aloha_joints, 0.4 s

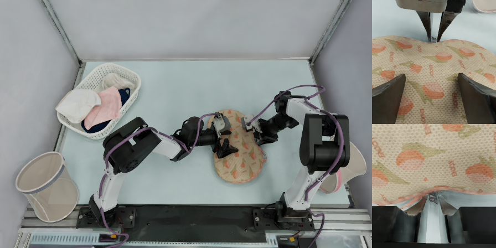R joints -2 105 64 -55 -32 -98, 297 -256 31, -6 54 -84, 100 8 -2, 14. L joints -50 122 56 53 28 0, 280 -145 69, 21 -96 -20, -97 -23 10, 78. Camera -174 1 963, 51 3 -86, 2 -100 -2
[-0.880, 2.124, 0.978, 0.918, 0.485, -0.004, 0.88, -0.042, 1.832, 1.121, -0.964, -0.564, -1.714, 0.16]

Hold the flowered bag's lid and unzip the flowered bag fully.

[-0.884, 2.142, 0.960, 0.859, 0.478, 0.005, 0.89, -0.086, 1.816, 1.181, -1.070, -0.555, -1.728, 0.44]
